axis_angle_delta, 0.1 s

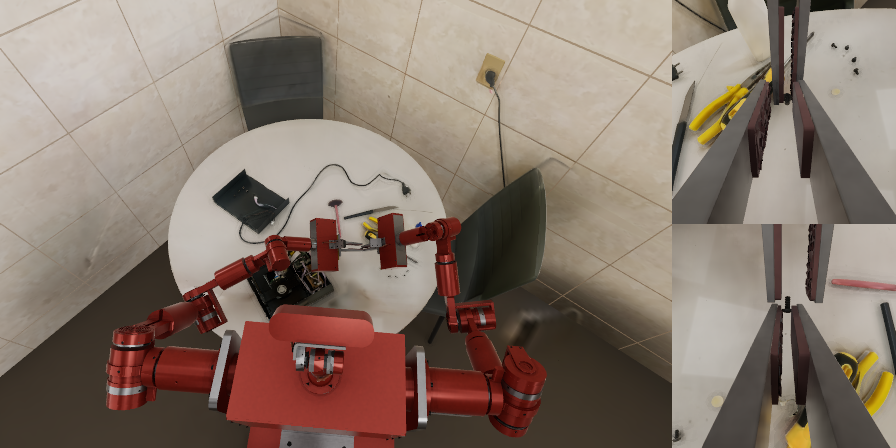R 470 -102 89, 20 54 -82, 94 12 31, 5. L 467 -76 99, 27 -84 -47, -94 -13 -31, 13. Camera -119 -17 1225, 51 2 -86, 7 -100 3

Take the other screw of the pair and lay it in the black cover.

right position: 0.2 0.0 0.2; rotation: -0.05 -0.83 -0.55 0.1; gripper: 0.0
left position: -0.1 -0.3 -0.2; rotation: 0.33 0.93 0.18 0.7; gripper: 1.1
